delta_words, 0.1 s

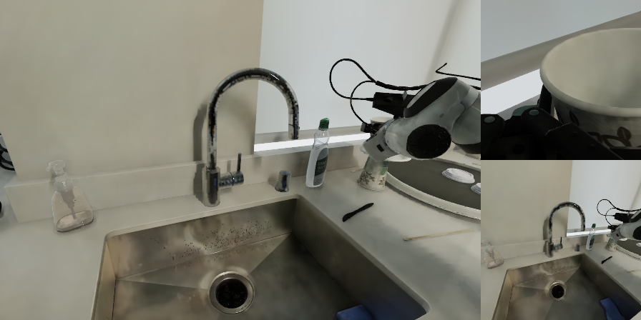R 476 190 747, 32 17 93, 95 1 -32, 80. Camera 392, 2 39 92, 100 -4 0

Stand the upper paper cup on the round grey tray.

R right 4 up 29 near 9 cw 1 tipright 1 close 1
